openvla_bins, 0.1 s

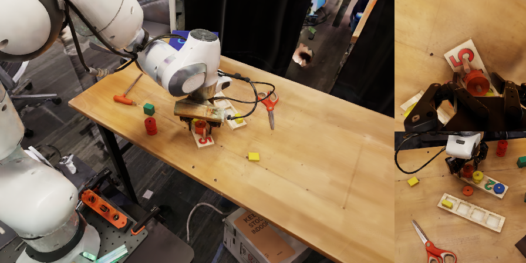R 11 -7 909, -1 67 74, -98 -17 14, 60. Camera 698, 0 -67 -75

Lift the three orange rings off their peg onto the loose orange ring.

128 128 128 128 129 129 63
